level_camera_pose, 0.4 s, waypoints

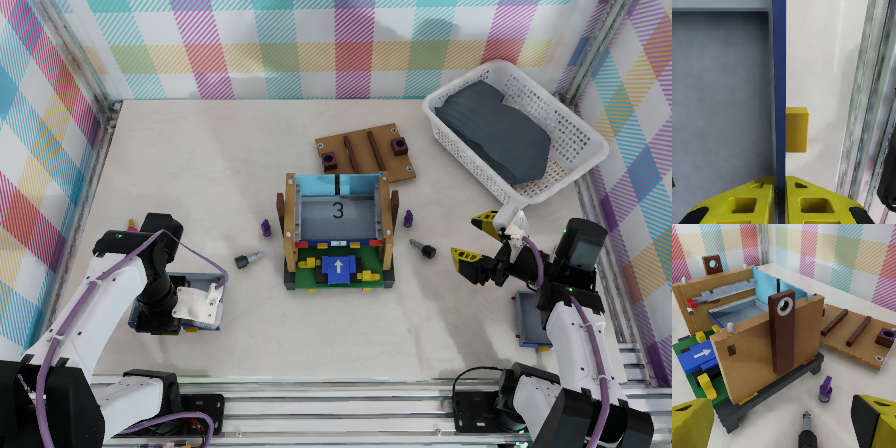R 219 777 420, -79 21 58, 59 0 81, 68. L -302 874 301, -3 100 -9, -2 -9 -100, 5. Camera 967, -1 87 50, 100 1 0
R555694355421521558559500581068 L424718325497600491498491400005

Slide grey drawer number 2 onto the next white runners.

R555694355421521558559500581069 L467706323500600495505495400000
